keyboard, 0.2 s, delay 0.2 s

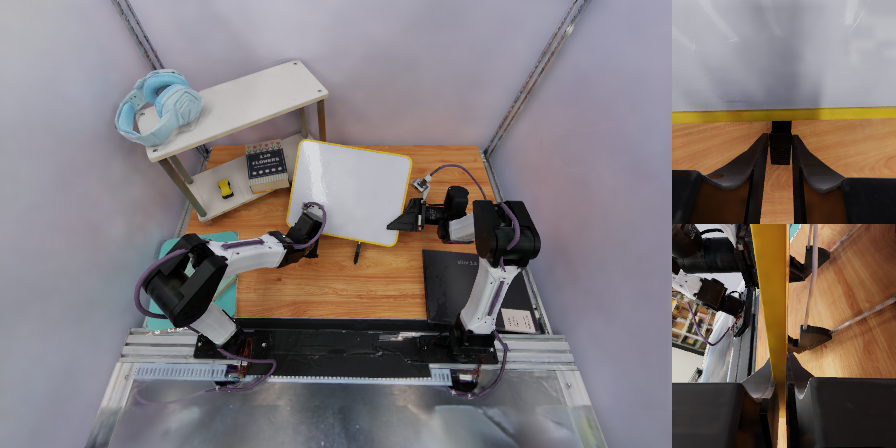R 161 755 447, -100 2 8, 6 82 57, 4. L -90 827 411, 14 77 62, 97 2 -24, 13. Camera 861, -1 86 51, 100 1 0

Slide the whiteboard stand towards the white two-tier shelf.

R> r3 s1 x4 L> a1 s3 x13
